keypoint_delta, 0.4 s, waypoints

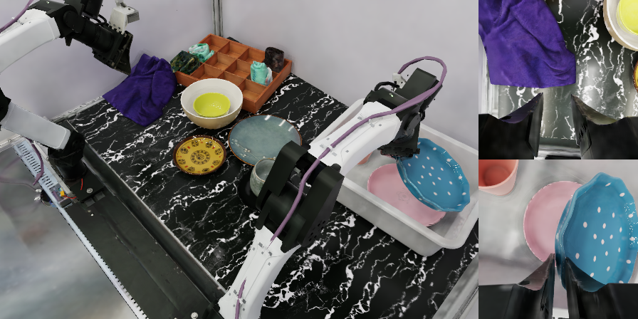R 362 634 564, 43 76 49, 89 -26 -38, 10. L -320 622 877, 43 75 50, 76 0 -65, 30. Camera 823, 0 76 65, 100 0 0

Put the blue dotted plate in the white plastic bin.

R520507514503477524487484532 L500500500497500503503500497
